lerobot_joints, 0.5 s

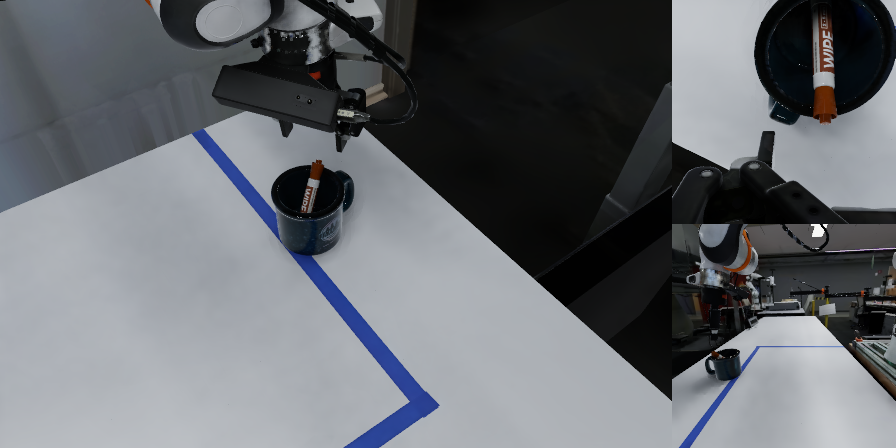R joints -3 28 3 -108 9 145 -41, 673 18 165, 15 11 -98, -57 82 1, 76. Camera 367 -493 674, 36 54 -76, 83 -56 0
{"j1.pos": -2.8, "j2.pos": 28.3, "j3.pos": 3.2, "j4.pos": -108.0, "j5.pos": 8.6, "j6.pos": 145.2, "j7.pos": -41.4, "grip.pos": 85}

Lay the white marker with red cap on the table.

{"j1.pos": -1.9, "j2.pos": 34.4, "j3.pos": 3.0, "j4.pos": -107.5, "j5.pos": 8.5, "j6.pos": 151.2, "j7.pos": -39.9, "grip.pos": 45}
